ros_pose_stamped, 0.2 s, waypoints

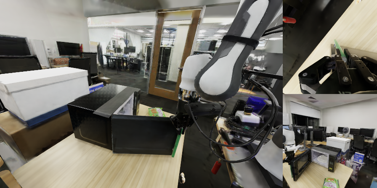R 332 -12 218, -5 6 -100, 78 63 0, 15. Camera 360 421 561, 38 -84 -40, -89 -44 8
pose: {position: {x: 0.3320, y: -0.0122, z: 0.2181}, orientation: {x: -0.430, y: -0.902, z: -0.016, w: 0.036}}
gripper: {position: 0.0154}

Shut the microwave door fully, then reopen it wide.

pose: {position: {x: 0.3738, y: -0.0923, z: 0.2281}, orientation: {x: -0.357, y: -0.934, z: -0.008, w: 0.024}}
gripper: {position: 0.0002}
